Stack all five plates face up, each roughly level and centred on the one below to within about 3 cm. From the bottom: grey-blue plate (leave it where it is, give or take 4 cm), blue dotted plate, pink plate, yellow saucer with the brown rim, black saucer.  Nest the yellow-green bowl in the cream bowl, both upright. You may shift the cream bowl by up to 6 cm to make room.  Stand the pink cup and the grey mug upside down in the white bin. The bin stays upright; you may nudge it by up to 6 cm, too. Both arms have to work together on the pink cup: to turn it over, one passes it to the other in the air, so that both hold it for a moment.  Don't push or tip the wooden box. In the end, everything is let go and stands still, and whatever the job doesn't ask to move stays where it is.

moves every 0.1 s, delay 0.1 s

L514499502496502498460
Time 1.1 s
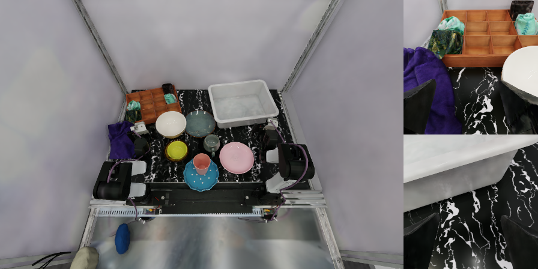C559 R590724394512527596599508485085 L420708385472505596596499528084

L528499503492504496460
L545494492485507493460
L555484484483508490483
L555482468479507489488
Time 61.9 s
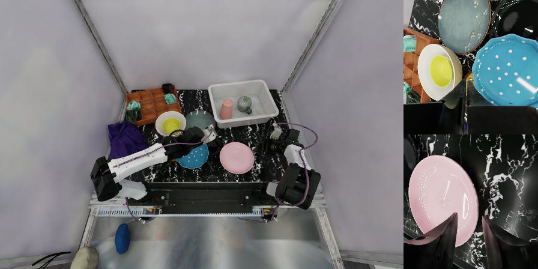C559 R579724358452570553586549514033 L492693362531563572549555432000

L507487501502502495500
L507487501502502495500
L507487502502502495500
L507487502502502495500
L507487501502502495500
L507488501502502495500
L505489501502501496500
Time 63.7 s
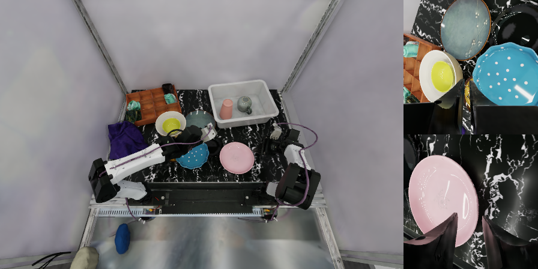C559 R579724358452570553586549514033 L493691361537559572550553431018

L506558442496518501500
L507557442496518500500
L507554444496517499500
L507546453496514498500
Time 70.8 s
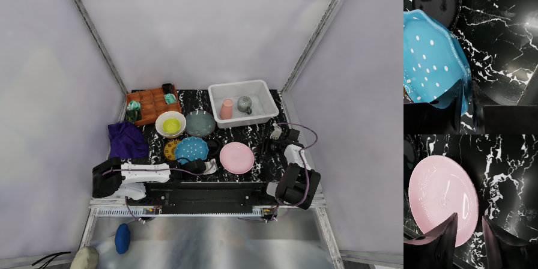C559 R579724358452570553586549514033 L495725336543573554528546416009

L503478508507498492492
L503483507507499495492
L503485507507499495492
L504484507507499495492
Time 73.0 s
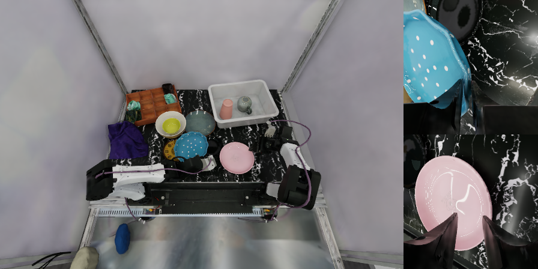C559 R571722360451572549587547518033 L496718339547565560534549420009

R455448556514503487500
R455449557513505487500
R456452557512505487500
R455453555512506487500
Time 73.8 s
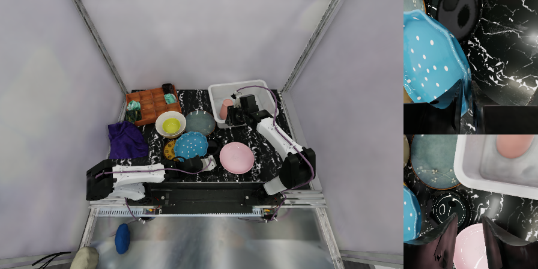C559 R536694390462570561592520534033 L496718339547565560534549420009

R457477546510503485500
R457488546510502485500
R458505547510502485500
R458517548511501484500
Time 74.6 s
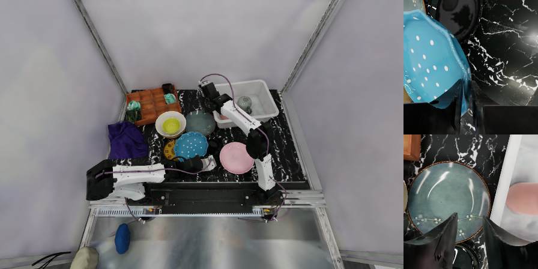C559 R507703417478571567592493538033 L496718339546566560534549420009

R489532533506501492500
R494524525505502494500
R499504518506502497500
R500488516508502499500
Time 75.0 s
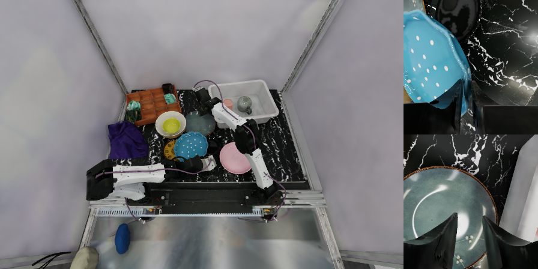C559 R504720424484574565591485539033 L496718339546566559534549420009

R506481514508503500500
R510480513508503500500
R516480514507504499500
R522481514507505499500
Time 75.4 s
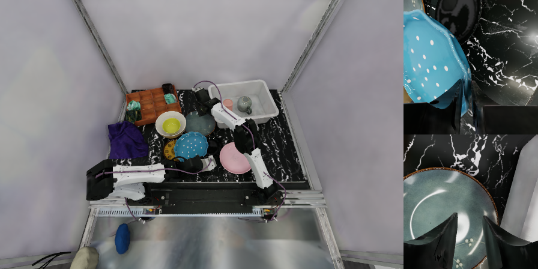C559 R504721425485574565591485538033 L496718339547566559534548419009

R526480513506506499500
R527480511506506498500
R530479510505506498500
R535479511505507498500
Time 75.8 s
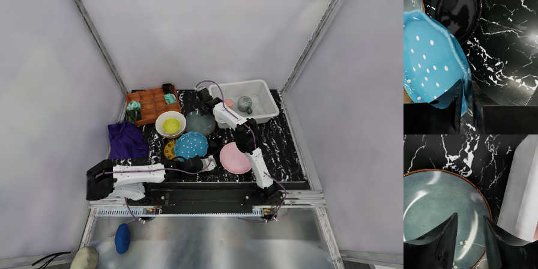C559 R507721426486574566592485536032 L496718339547566559534548419009

R534480511505507497500
R530480510505506497500
R523481509505505497500
R518482507505504497500
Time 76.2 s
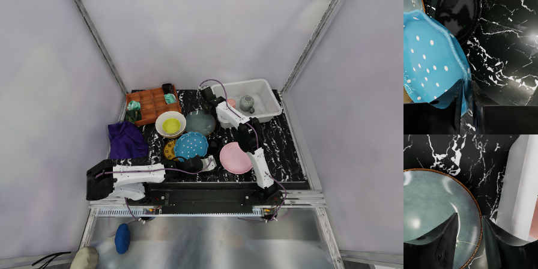C559 R512721428488574566593485533032 L496718339547566559534548419009

R517482507505504497500
R517482506505504497500
R517482507505504497500
R516482506505504498500
R512484506504503498500
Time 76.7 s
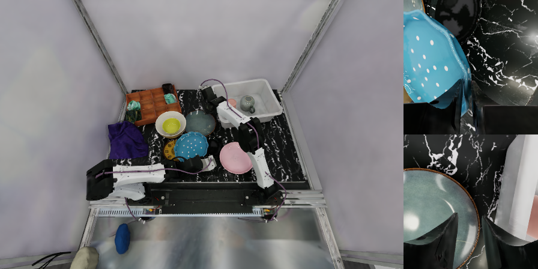C559 R514720428489574567593484532032 L496718339547566559534548419009

R508488505503502498500
R502495503
hold
R498500501
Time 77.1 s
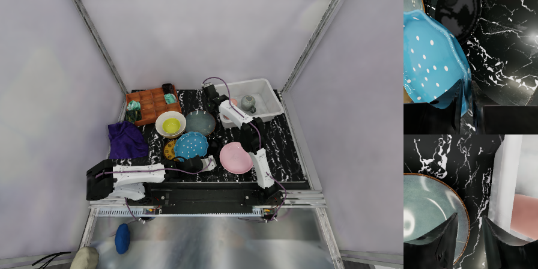C559 R517716429492572569594482529032 L496718339547566559534548419009

R497500500
R497500500
R496501500
R496503499
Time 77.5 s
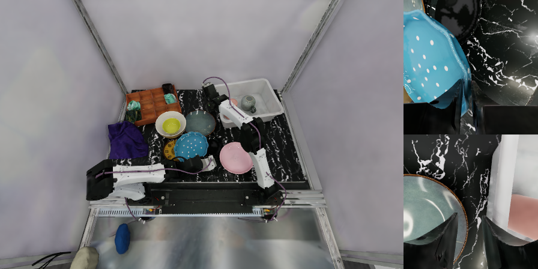C559 R518715430493571570594481529032 L496718339547566559534548419009

R495504499
R495505499
R495505499
R495504499
R495504499
R495504499
R495505499
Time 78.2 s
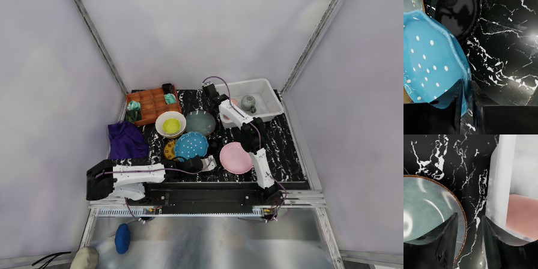C559 R518715430494571570594480528032 L496718339547566559534548419009

R496505499
R496505499
R497503499
R498501499
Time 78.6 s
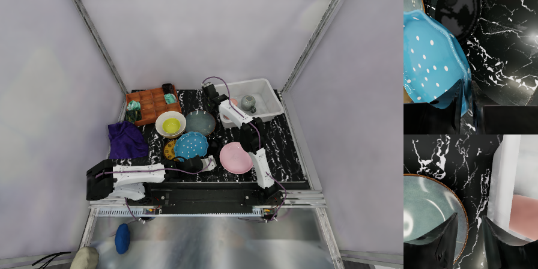C559 R517716430493572569594481529032 L496718339547566559534548419009

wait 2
R502499500
R505499501500501501500
R508499502500502500500
R511499502
R511499502
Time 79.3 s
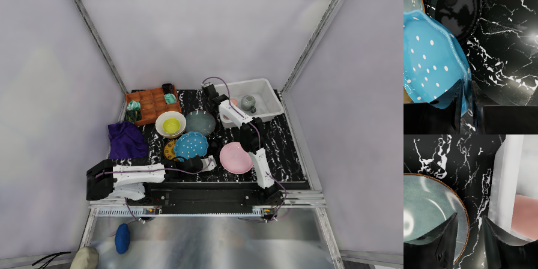C559 R517716430492572569594481530032 L496718339547566559534548419009

R510499501
R507493498501502500500
R505487496502501501500
R504472487504500502500
R502457479506499503500
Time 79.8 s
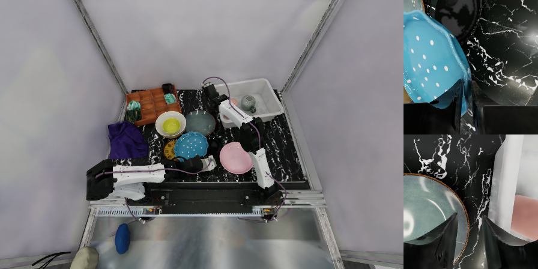C559 R517716430492572569594482530032 L496718339547566559534548419009

R509442466506499504500 L503499503501501501492
R516431460508500505500 L506499506501502501492
R527443452505500509500 L514497514502505502492
R536461447501501511500 L523493522502508502492
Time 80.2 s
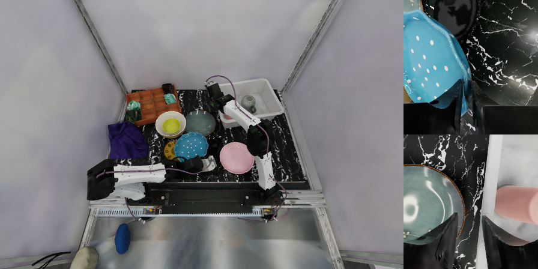C559 R521705421490569571594483530032 L496720339546567559532549419009

R544483445497502514500 L532485532504510501492
R548497447494503516500 L542476538505512499492
R552504450493504518500 L546470541507514496492
R549505450494503519500 L545470542507515495492
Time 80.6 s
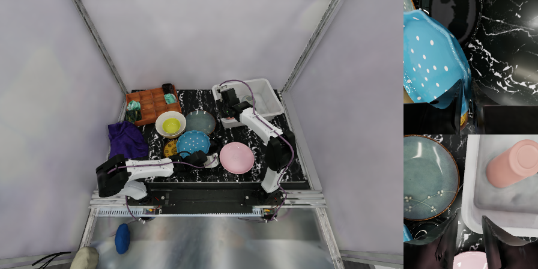C559 R535700403484571568596495529032 L499723346542572555523550416009

R544508450495502520500 L537474544507516496492
R541511450495500520500 L530478546507516498492
R539518451494500519500 L523480548507516498492
R538523452494499519500 L520480550508516497492
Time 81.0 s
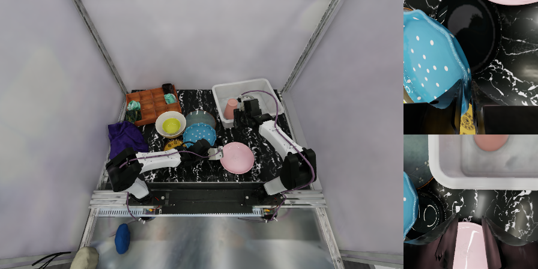C559 R553704388476573564597512522032 L504723358545573551512551415009

R536529451493498519500 L518479551508517496492
R535532451494497518500 L517478551509517495492
R532532452495496518500 L515477552510517495492
R530532454496494517500 L513476552510517495492
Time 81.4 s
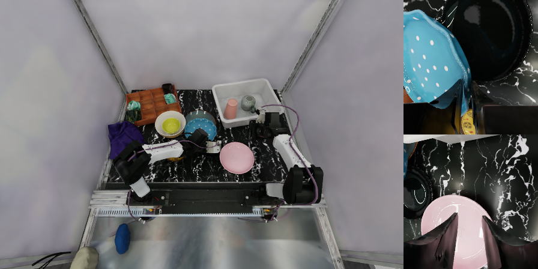C559 R568713373468574559594531513032 L503727369547576545500551414009

R523527459497493515500 L512476551511516495492
R516524463497492513500 L512476548511517494492
R505517470498491511500 L512476542510515494492
R499515475498491509500 L512475537510514494492
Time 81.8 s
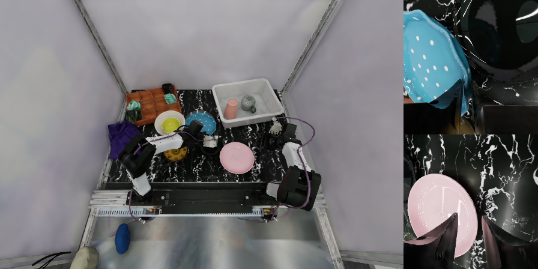C559 R580721364461572557590542509032 L500729380549577540488552415009

R493511481498492507500 L514473531509511493492
R491508484499493505500 L516471525509510493492
R490506487498495505500 L517470519508508492492
R491505488498496504500 L519470516507507491492
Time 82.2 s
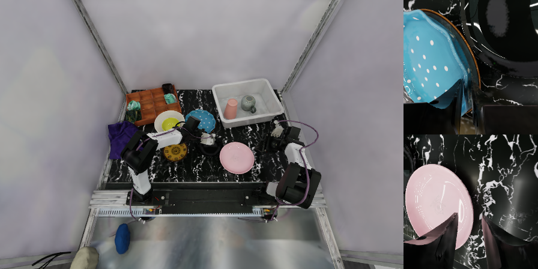C559 R582722361456571555588545513032 L498730386549578539482553418009

R491505488498497504500 L520470514506506490492
R492505489498497504500 L521470513506505490492
R493504490498498504500 L521470514506505490492
R495502494499499503500 L521469514506505490492
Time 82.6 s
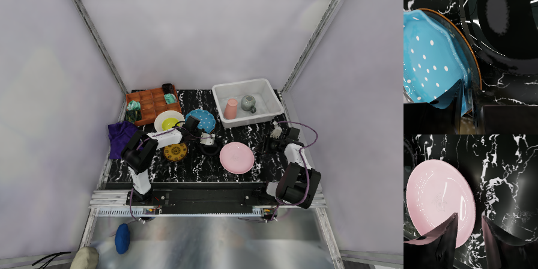C559 R580724359453571553587547514032 L498730387549578539480554418009

R497500497 L519471513506504490492
L515478509505503492492
L509488504503502495492
R501499501 L504493501501501497492
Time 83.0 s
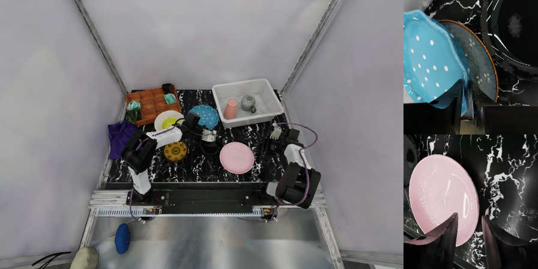C559 R579724358451570552586550514032 L502725390556573540481558421009

L502495501
L501495501
L500495502
L500495502
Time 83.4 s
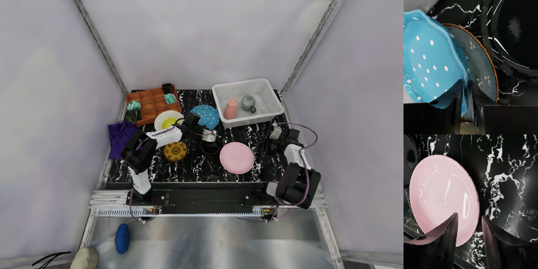C559 R579724358451570552586549514032 L503724390557572539481558421009

R500506502497499500500 L497500500
R499512503495498502500 L494506498499499501492
R497523504490495504500 L488516495497498503492
R495530507487493505500 L482527491494497505492
R494525509490492504500 L481534488492497506492
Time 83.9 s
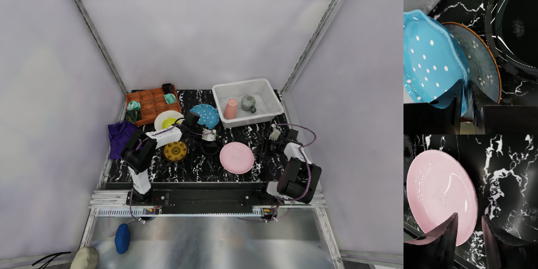C559 R579729357448572546584554511032 L502724391557571540482559421009

R492517512494492503500 L480539485491498507492
R490511511497492501500 L481543480488498508492
R489510511497493502500 L481545476487498509492
R490509509497493502500 L481547473485499509492
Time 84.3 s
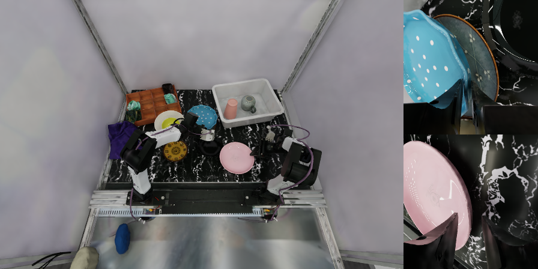C559 R576736357442574534581558509032 L500726391556573540483557420009

R491508508497494501500 L479550469483498510492
R493503508500495501500 L479550468483498510492
R495500508501497500500 L479549468483498510492
R497500506501498500468 L481544471485498509514
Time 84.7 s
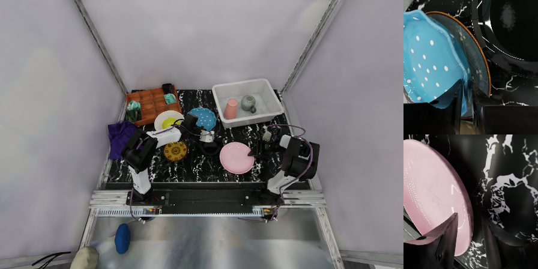C559 R574739357440574529579560510032 L499729389554576538482554418009

R498500506501498499468 L483539474486499508513
R498500506500498500478 L484537475487499508511
R497499505 L482538474486498508500
R496498503 L481539473486498509500
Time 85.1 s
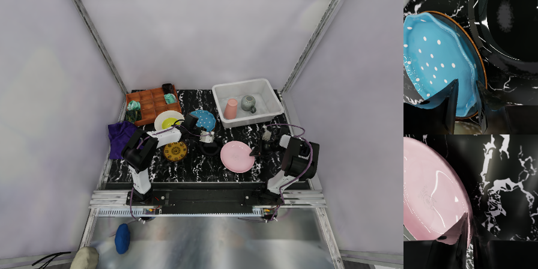C559 R575739358441575530580558512005 L499730389554575537482554418021

R496498502 L481539473486498509500
R497498501 L482539473486498509500
R497498500 L482537474486498509500
R498498500 L483535475486499509500
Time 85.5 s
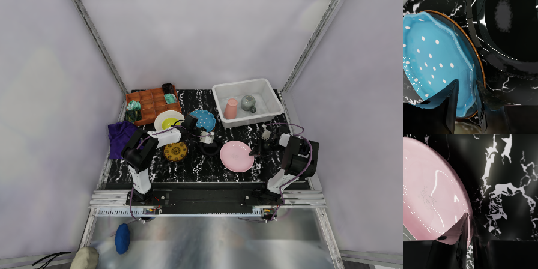C559 R574739359440575529580559513005 L498731388554576537482553417021

R498498500 L485528478488499508500
R498498500 L486526479488499507500
R498498500 L486526479488499507500
R499498500 L486525479488499507500
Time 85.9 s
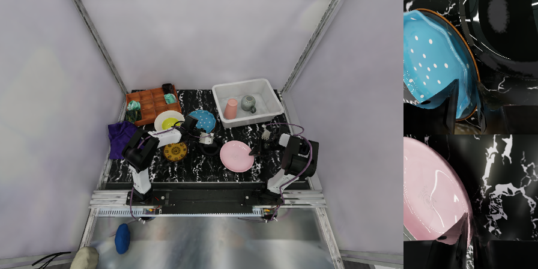C559 R574739359440575529580559513005 L498733388553576537481553417020

R499498500 L486524479488499507500
R499498500 L486524479489499507500
R499498500 L486523479489499507500
R499498500 L486523479489499507500
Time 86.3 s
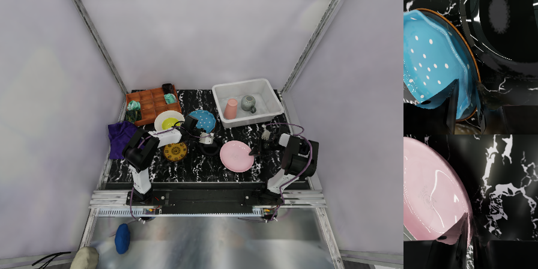C559 R574739359440575528580559513005 L498733388553576537482553417019

R499498500 L486523479489499507500
R499498500 L486523479489499507500
R499498500 L486522479489499507500
L486522479489499507500
L486522479488499507500
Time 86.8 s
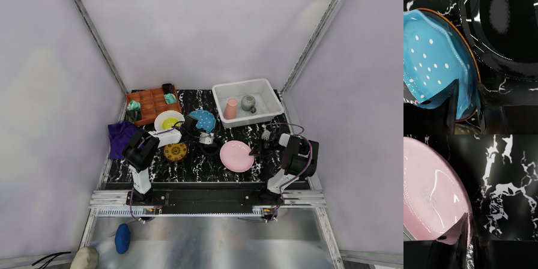C559 R574739359440575528580559512005 L498733388553576537482553417019

L489515483492499505500
L493507488495500503500
L496500492498500501500
L499493496501500499500
L498490494
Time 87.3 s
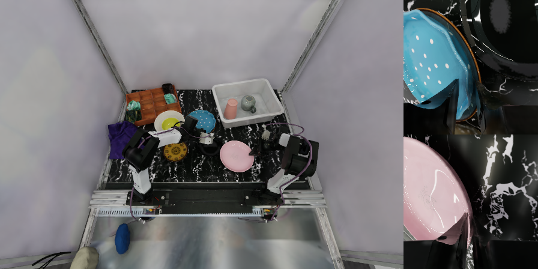C559 R574739359440575528580559512005 L498733388553576538482554418019

L497487492501501499500
L495478486502501498500
L493469482503501497500
R500496500503500499496 L490466472506497496500
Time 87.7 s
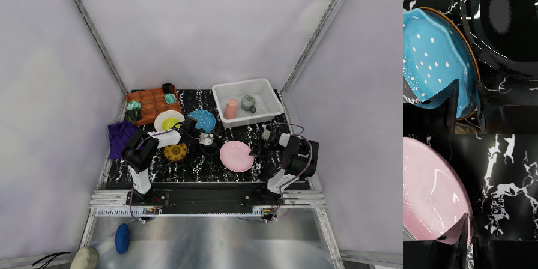C559 R574739359439574528579560512005 L497733387554575539483555418020

R500492499505500498496 L490463467509493495500
R500480497510501496496 L487470455513486494509
R499470495515501494496 L488470453519479492509
R494466491516504494496 L486470455523473490507
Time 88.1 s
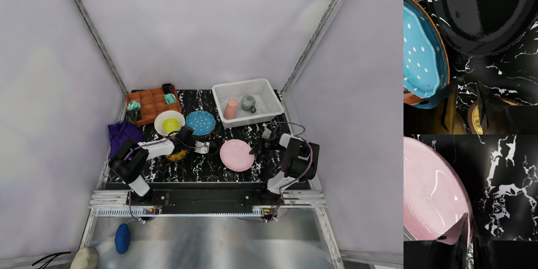C559 R574735360441574533580557516005 L489733371549577541486554417025

R489467489514507494496 L485469459526468487500
R479475490507515497496 L483468464527464485500
R471481492501521499496 L480471464527461484500
R467487498496530500496 L479475472525463484500
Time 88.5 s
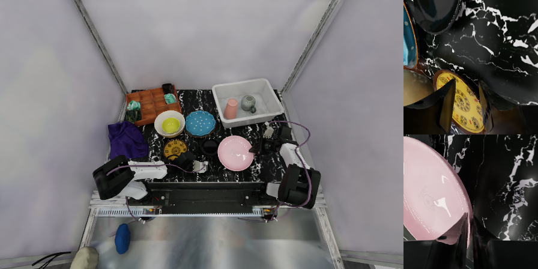C559 R568722356445569547583552521005 L483735350538570561499566425029

R468489506494536500496 L478479479523465483500
R469488514495542500496 L482479494518472485500
R470485521497546500496 L488480503514479488500
R471484528500549500496 L496479508510486490500
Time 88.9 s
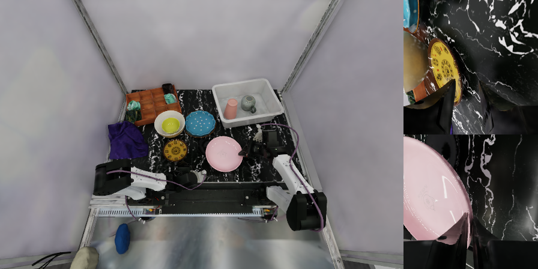C559 R552718349452574547583555500005 L477735340525557578519576438029

R471480536503552500496 L502479507508491491500
R471475546507553500496 L505480506507495492500
R469470555510554501496 L507481505506496493500
R468470561514554502496 L508482505505498494500
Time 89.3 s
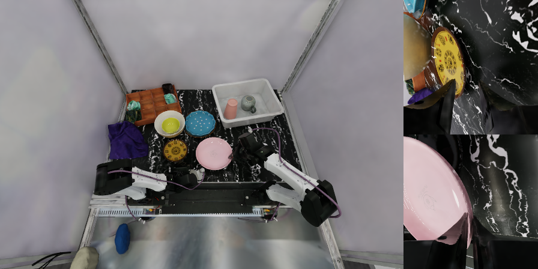C559 R539720346471584546582547467005 L474734341520553582526578443029

R467472562516553503496 L509484503504499494500
R468474564517550504496 L510487503503500495500
R470476564518547504496 L509491502502500496500
R475477566519541503496 L507495501
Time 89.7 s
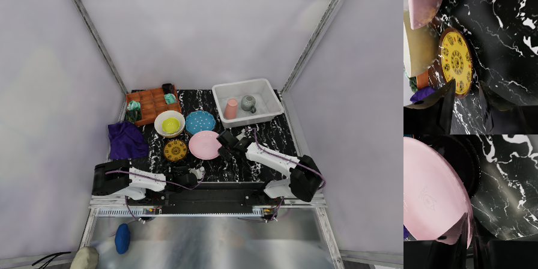C559 R526719352491588547566541436005 L475731342520549585530579447029

R480477567520535502496 L504498500
R487479566521527501496 L502500500
R493480566522521499496
R499481567522515498496
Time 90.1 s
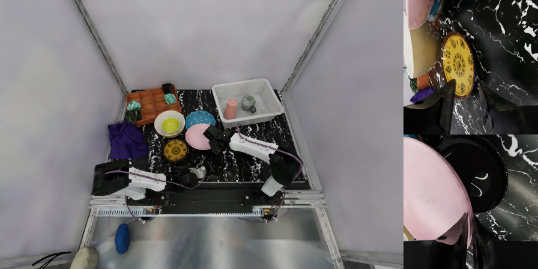C559 R517720362502589545547539421005 L476729343521548585532579448029

R502481569522512497496
R506481573523510497496
R504480573523508497496
R502481571523505497496
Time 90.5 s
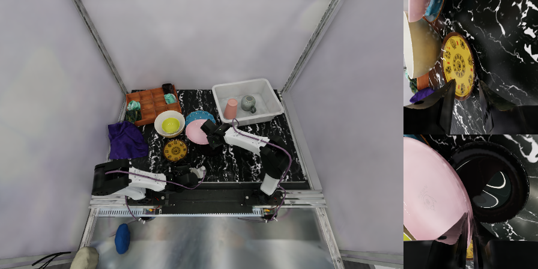C559 R515722371505589544540539417005 L477729343521547585532579448029

R500481570523504496496
R500480565522503496496
R501480561522503496496
R502479553521503497496
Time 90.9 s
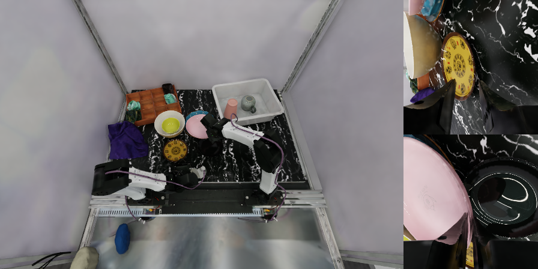C559 R515724380506589546539540417005 L477729343521547585532579448029

R503478548521503497496
R503476544521504497496
R503476541521504497496
R503475540521504497496
